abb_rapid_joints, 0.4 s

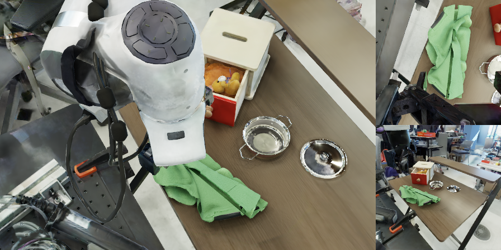R joints -66 -22 69 -155 58 143 19, 421 17 212, 16 20 -97, 89 40 23, 83. Camera 236 -362 862, 27 51 -82, 89 -46 0
MoveAbsJ [-66.3,-21.5,69.3,-155.0,58.0,143.1,19.5], vmax, fine, tool0;
g_MoveTo 83.3;

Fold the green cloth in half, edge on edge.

Stop;
